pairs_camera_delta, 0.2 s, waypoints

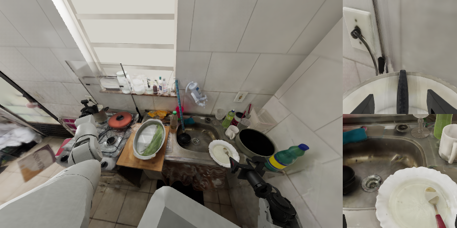R 373 252 525, 5 -34 94, 99 11 -1, 89. L -744 -71 915, -36 -50 79, 93 -26 26, 44. Base. Head 25 46. Camera 794, 0 -71 -70

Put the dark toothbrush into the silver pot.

R: position x=+0 y=+0 z=+0 rotation rx=+0.2 ry=-0.2 rz=+0.3 | L: position x=-3 y=-9 z=-23 rotation rx=-0.3 ry=-0.1 rz=+0.1 grip=+1
